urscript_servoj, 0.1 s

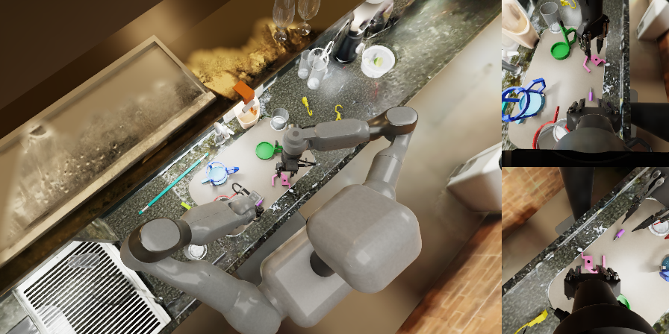R joints 10 24 -56 122 -3 -5 -83, 296 -189 36, -13 10 -99, 61 80 0, 48. L joints -58 -73 111 -128 -108 23 -15, 274 -13 50, 7 -34 -94, -98 -21 0, 40. Camera 132 133 1272, 23 -18 -96, -62 -79 0
servoj([0.1761, 0.4144, -0.9842, 2.1240, -0.0511, -0.0820, -1.4541]) # right
rq_move(119) # right
servoj([-1.0128, -1.2676, 1.9313, -2.2289, -1.8919, 0.3934, -0.2575]) # left
rq_move(141) # left

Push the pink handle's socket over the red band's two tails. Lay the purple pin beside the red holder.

servoj([0.2124, 0.4220, -1.0667, 2.1187, -0.0640, -0.0866, -1.4116]) # right
rq_move(152) # left
